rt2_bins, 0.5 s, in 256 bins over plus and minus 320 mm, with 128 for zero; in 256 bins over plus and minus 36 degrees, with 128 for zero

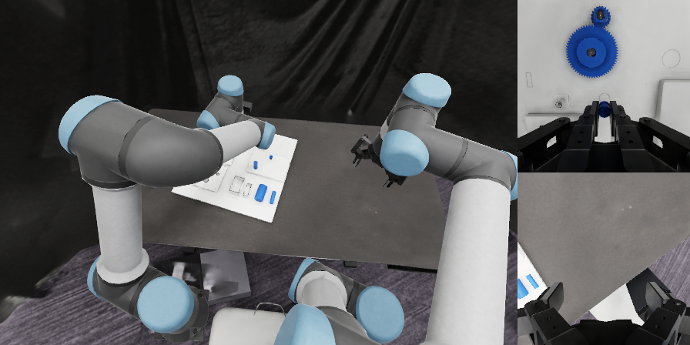R 330 -253 307, -2 1 -100, -66 -75 1, 85. L 594 147 61, 0 0 -100, -27 -96 0, 12. Camera -87 49 963, 52 0 -85, 4 -100 3

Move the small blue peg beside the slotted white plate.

0 128 128 128 128 128 128 0 128 128 128 128 128 128 255
